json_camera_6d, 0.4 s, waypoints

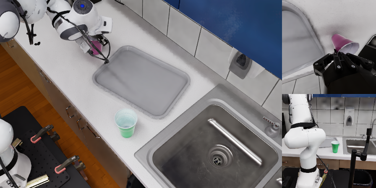R -197 -261 1366, 5 19 98, -64 -75 18, 7. Camera 1063, 0 -58 -81
{"arm": {"position": [-0.197, -0.261, 1.366], "rotation": [-0.767, 0.636, -0.080, -0.639, -0.748, 0.178], "gripper": 0.007}}

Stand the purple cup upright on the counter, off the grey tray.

{"arm": {"position": [-0.197, -0.261, 1.366], "rotation": [-0.768, 0.635, -0.081, -0.638, -0.749, 0.178], "gripper": 0.045}}
